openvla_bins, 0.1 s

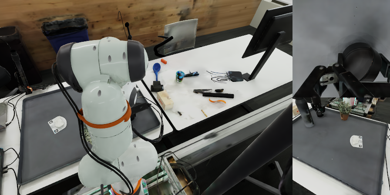R -105 126 1039, -1 69 72, -91 29 -29, 60. Camera 879, 1 -67 -74

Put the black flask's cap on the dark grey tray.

128 128 128 128 128 128 56
